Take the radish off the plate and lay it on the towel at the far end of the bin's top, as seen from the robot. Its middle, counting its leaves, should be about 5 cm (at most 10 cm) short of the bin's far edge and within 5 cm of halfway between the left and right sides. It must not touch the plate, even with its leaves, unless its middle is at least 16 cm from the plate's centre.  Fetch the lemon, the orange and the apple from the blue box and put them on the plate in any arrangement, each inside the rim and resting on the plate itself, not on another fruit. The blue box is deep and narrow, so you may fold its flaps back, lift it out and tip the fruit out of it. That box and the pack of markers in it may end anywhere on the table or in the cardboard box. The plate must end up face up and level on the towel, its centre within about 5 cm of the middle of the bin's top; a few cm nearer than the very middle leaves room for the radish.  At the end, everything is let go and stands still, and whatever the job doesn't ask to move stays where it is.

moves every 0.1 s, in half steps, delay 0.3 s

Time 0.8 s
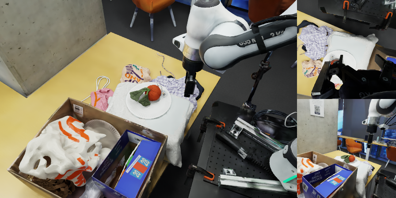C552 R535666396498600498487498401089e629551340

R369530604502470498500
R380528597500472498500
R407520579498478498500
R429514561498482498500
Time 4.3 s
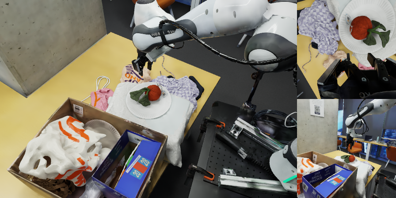C552 R497689443499600498422498437053e582586368

R483594534505544495500
R488602519505526495500
R488582513506514497500
R488562515508510499500
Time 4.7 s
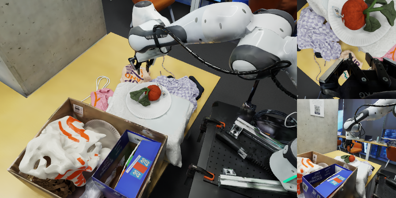C552 R494700450499600497406498466044e578596372

R488536515508508501500
R488518513508506503500
R488504513508506503500
R490498513508506501500
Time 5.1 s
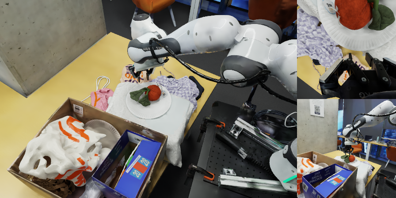C552 R494712450501600497405500469044e575604374

R493498509506506501500
R493498505506506501500
R496500498506506501500
R500500488506504501500
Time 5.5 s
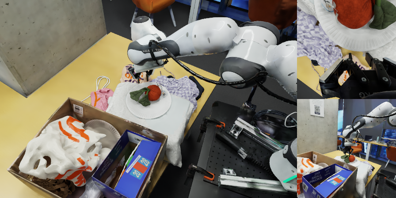C552 R494713450501600497405500469044e575605374

R505500476506504501500
R509500465504504499500
R514496457
R518488452
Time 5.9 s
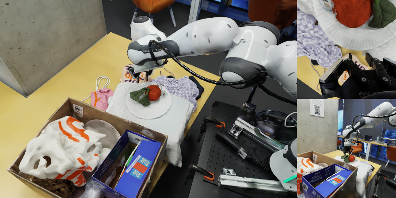C552 R493713450500600498405499470044e575604373

R523486451
R527486449
R528486453
R528486455
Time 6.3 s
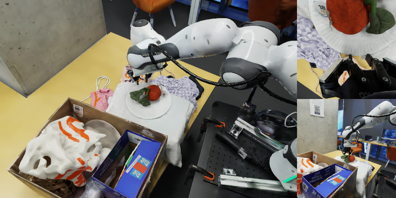C552 R493714446500600498405500470044e574602371

R527486463
R524486469
R521476479
R518468486
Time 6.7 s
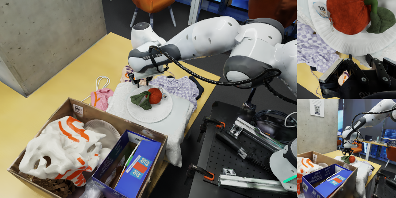C552 R494714441500600498405500470044e575599369

R515442492504500501500
R515418494504494501500
R522400483504470499509
R530392472502448496509
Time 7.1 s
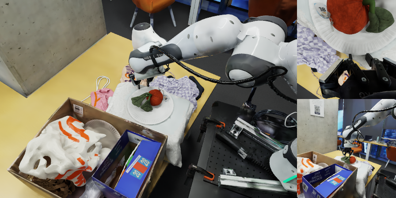C552 R494712440500600498405499470044e576595367

R538398459503430494515
R539406449503420494508
R542420443501416494513
R546430439501414494506
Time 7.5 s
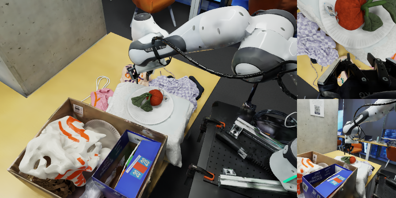C552 R494699440498600500412498453056e579589366

R550442440501414496512
R554450442501414496506
R558460441501414496509
R560468441501414496500
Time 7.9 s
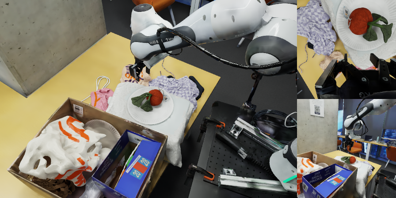C552 R495689434499600500438499421069e584581363

R560472441502414498508
R560476441502414498500
R560478443504414501506
R558478445504414502500
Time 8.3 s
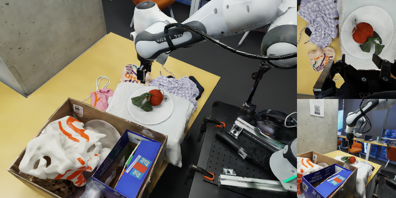C552 R500684426500600499476499403078e589574361

R557478449504418502506
R555480451504422502500
R547482462506438501500
R540486469506454501500
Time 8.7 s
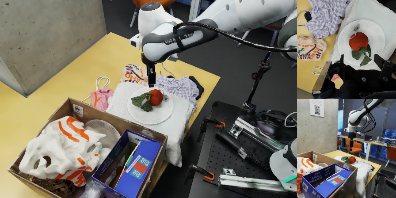C552 R505682419500600498518498402085e595568359

R533490480506470501500
R526492487506482503500
R521494495506490503500
R521496497506492503500
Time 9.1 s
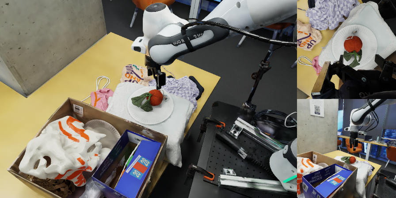C552 R508680415501600498542498409088e599565357

R519496496504494501500
R519494496504494501500
R515494496
R511496495
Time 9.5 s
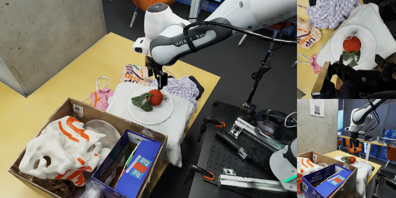C552 R509680415500600498544498410088e600564356

R506498497
R504500499
hold
hold
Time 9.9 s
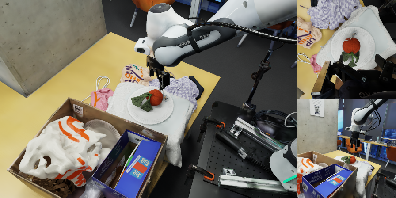C552 R511679414500600500546500411088e601563355

R498502504
R496502501
R496502501
R496502501
R496502501
R496502501
R496502501
R495512505
R493522507
R490550515500496500500
R487578521500494500500
R487598523500494500500
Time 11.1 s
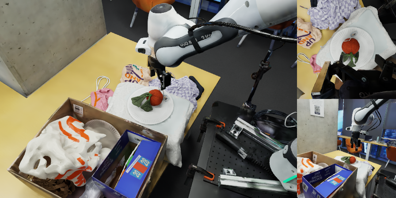C552 R511680414500600500546500411088e601563356

R487608521500494500500
R488602515
R489592511
R489576507
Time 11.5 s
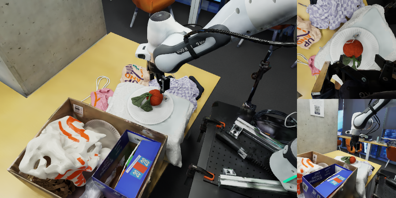C552 R511691416500600501549501413088e597567358

R487566506
R487550506
R489538507
R489522507
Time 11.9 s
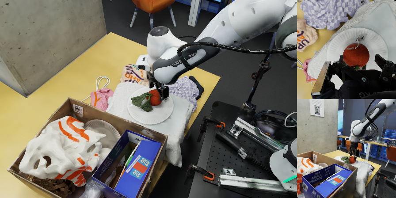C552 R511704417500600501550501413088e592572362

R489512505
R491506505498500502460
R491504505498500502460
R493504505498500500460
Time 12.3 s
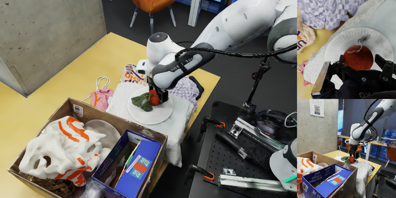C552 R510708417500600501550501413088e590574363

R494504503498500500460
R496506501498502500460
R496506499498502500460
R498506498498502500460
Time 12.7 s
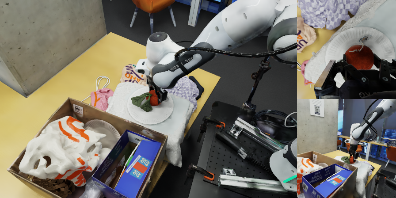C552 R510708417500600501550501413073e590574363

R498506498
R500506498
R501506496
R502504496
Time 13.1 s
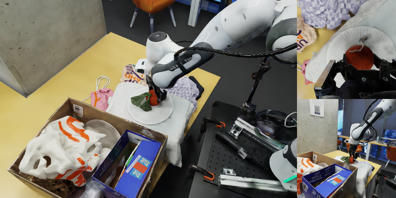C552 R509708418499600501549501413073e590575363

R502494496
R502484496
R502460496
R502436496
R502428496
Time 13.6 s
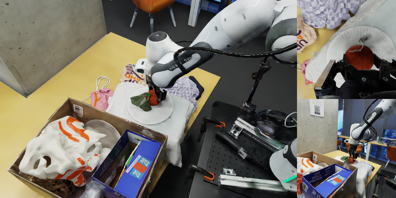C552 R509708418499600500549501413073e590575363

R504422497
R507434495
R511448493
R511462493
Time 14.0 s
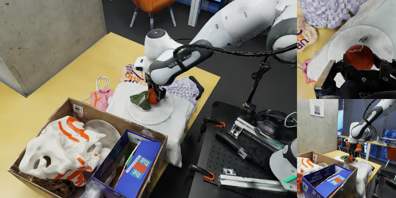C552 R508704418500600500549500413073e590574363

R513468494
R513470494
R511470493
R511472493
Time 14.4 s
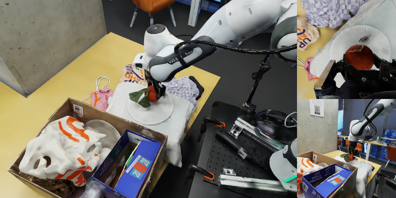C552 R508701418500600500549500413073e592572362

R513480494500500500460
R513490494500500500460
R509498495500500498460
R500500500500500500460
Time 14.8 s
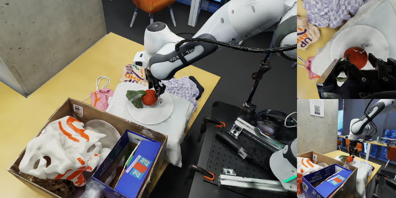C552 R508698418499600500549500413048e593571362

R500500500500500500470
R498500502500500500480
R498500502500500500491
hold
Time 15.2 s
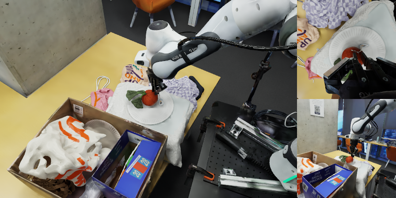C552 R509697417500600499549500413009e594570361

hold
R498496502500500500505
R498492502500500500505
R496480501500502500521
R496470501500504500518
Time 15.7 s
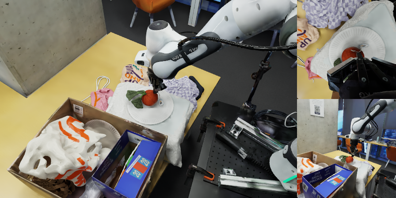C552 R510697417500600499549500413001e595569361

R490464503500518500536
R483464504500532500526
R473468505502548500539
R467474506502560500529
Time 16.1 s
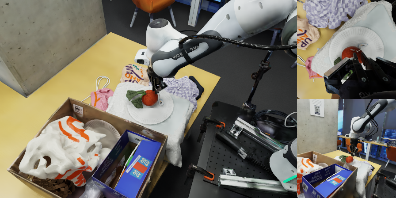C552 R510694417500600499548500412027e595568360

R465480506502562498536
R465482508500560498526
R469488508500548498523
R472494511502538498513
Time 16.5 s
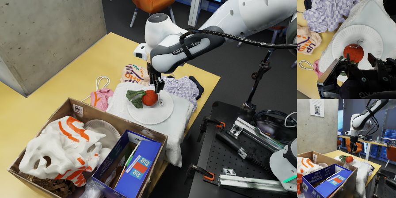C552 R507689417499600500526500403066e596567359

R476502511502526498500
R480506512502516498500
R482510512500512498500
R482510512500508498500
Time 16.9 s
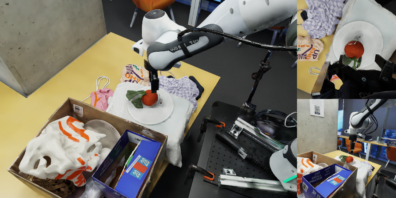C552 R505686416499600500508500400089e596567358

R482510512502508498500
R482510512502508498500
R485512510
R487510506
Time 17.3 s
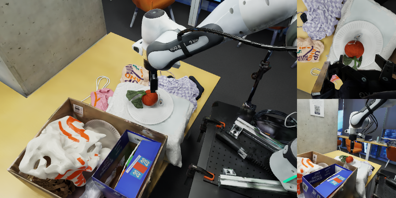C552 R505686417499600500505500400089e595568358

R493506505
R498502502
hold
R502496498
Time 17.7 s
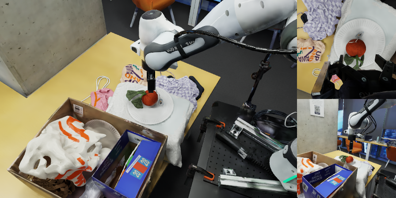C552 R503687418500600500503500400089e593569358

R502496498
R502496498
R504498497
R504498497
R504498497
R504498497
R504498497
R504506497
R504512497
R505536493
R505558491
R501576492
R497588496
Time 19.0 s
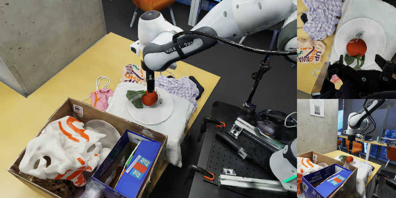C552 R503688417501600500502500400089e592570358

R492588499
R488584502
R486574502
R486566502501498506500
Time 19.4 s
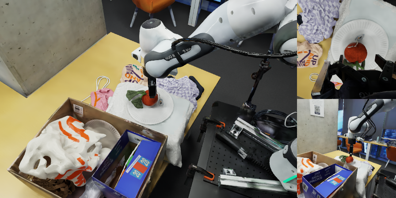C552 R505698416502600499502499400089e590572359

R486552502501498506500
R485540504501498506500
R485526504501496504500
R485516504501496506500
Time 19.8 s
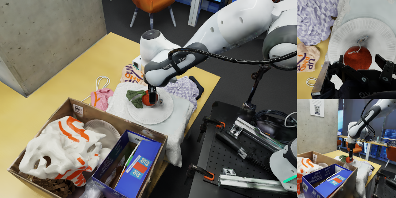C552 R506707416502600500501500400089e587576360

R483512504501496506500
R483510504501496506500
R485512504501496504500
R485512504501496504500
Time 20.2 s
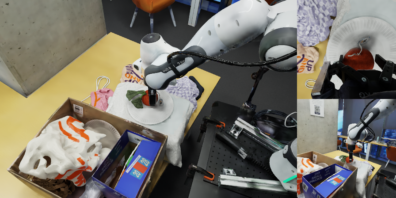C552 R506709416502600500501500400089e586577361

R487512504
R491510505
R495506505
R497502506
R499498504
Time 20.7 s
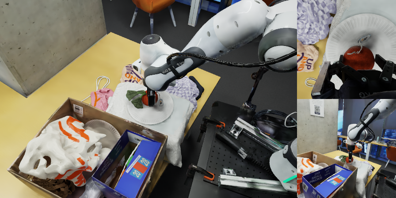C552 R504710416501600501502501400089e585578361

R500498502
hold
hold
hold
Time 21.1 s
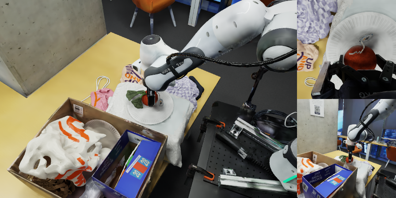C552 R504711416500600500503500400089e585578362

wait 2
R502504500
R502508500
R502508500500500500460
R502506500500500500460
R500504502500500500460
R502504500500500500460
R504506501500500500460
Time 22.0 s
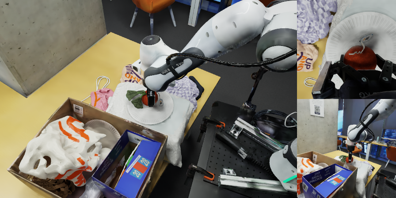C552 R504711416500600500503500400075e585579362

R504506501500500500460
R504506501
R504506501
R502506500
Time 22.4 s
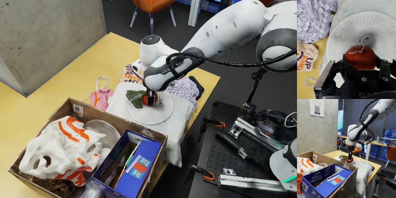C552 R503711416500600500503500400074e585578362

R502506500
R502496500
R502486500
R502460500
R502436500
R504426499
R504422497
R507434493
R509450491
R511462491
R511470491
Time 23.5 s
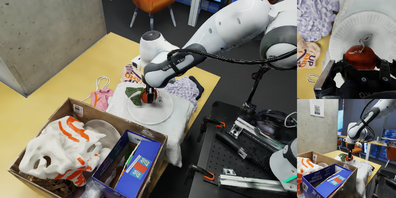C552 R502705417498600501503501400074e587576361

R511474493
R507480495
R506488497
R504496497
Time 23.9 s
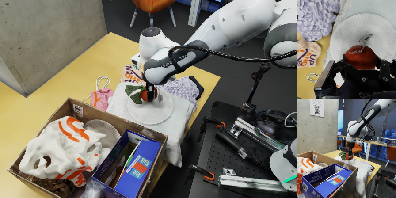C552 R503702417499600500504500400074e588575361

R504502499
R502504500
hold
hold
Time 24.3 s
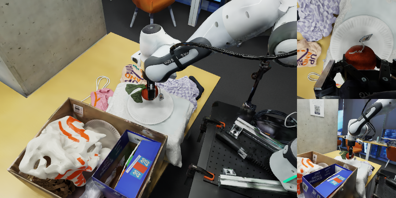C552 R504700416500600500504500400074e589573360

R496500501
R496500501
R496500501
R496502501
R496502501
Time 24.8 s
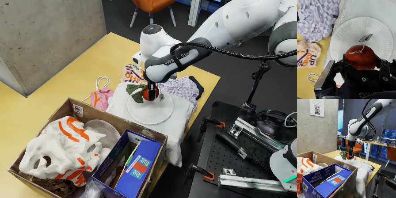C552 R504700416500600500503500400074e589573360

R496502501
R496502501
R496502503
R492500503500496500490
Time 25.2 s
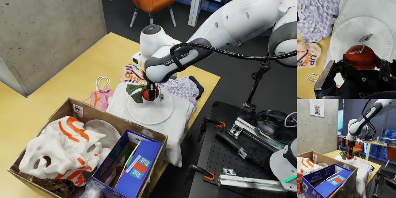C552 R504700416500600500503500400074e589573360

R487500504500492500490
R473500505500480500490
R461500505500470500490
R447502505498456500490
R439506504496450499490
R435510504494446497490
R432510507494444497490
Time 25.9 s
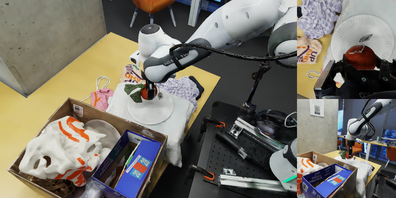C552 R501698417499600502513503401074e588574360

R432510509494442497490
R432510513494442499490
R434510514494444499490
R434510514492444499490
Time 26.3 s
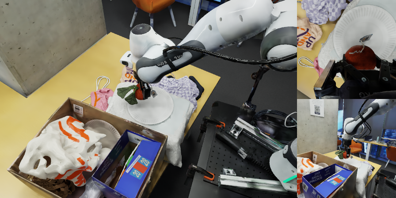C552 R492698416500600503538503408074e585578361

R434510514492444497490
R432508513492442497490
R430508513492442499490
R430510513492444499490
